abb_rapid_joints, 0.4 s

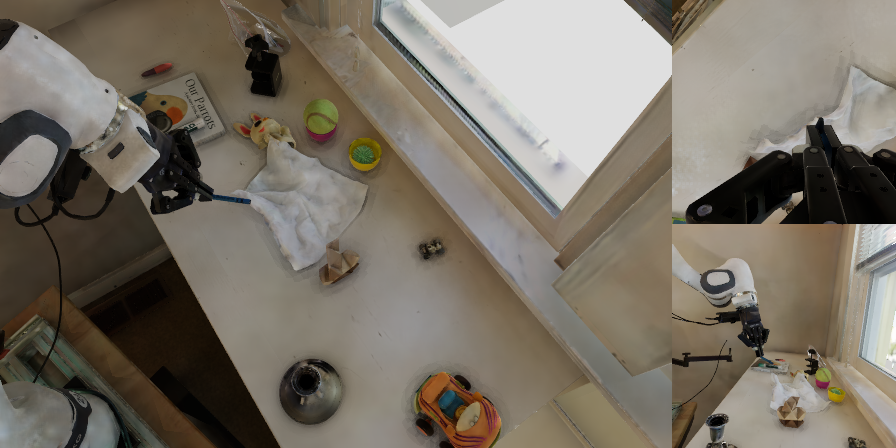R joints -19 -45 29 -158 5 134 60, 395 14 139, 28 -25 -92, 83 55 10, 7. Camera 234 -392 812, 33 30 -90, 65 -76 -1
MoveAbsJ [-19.2,-44.5,29.1,-158.2,5.3,134.0,60.3], vmax, fine, tool0;
g_MoveTo 6.5;

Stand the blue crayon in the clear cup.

MoveAbsJ [-22.1,-50.1,2.6,-159.3,9.3,122.8,44.8], vmax, fine, tool0;
g_MoveTo 0.0;
